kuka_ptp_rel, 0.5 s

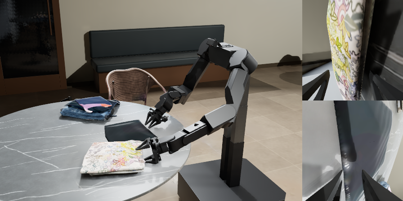R joints -33 1 44 -80 32 44 53, 632 44 26, 73 12 -68, 67 8 74, 31. L joints 44 -32 -34 37 -49 -2 19, 786 410 46, 93 -18 -31, -31 6 -95, 70. Torso joints 80. Base. Camera 1163 1753 837, -29 -89 -34, -95 31 0

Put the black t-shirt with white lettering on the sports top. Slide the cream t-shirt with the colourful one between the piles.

R: PTP_REL {A1 -0.78, A2 0.44, A3 0.36, A4 1.79, A5 0.53, A6 -0.09, A7 -0.95}
R: GRIP(0.0)
L: PTP_REL {A1 1.14, A2 1.78, A3 -0.58, A4 -1.71, A5 -0.39, A6 0.30, A7 -0.29}
L: GRIP(0.0)
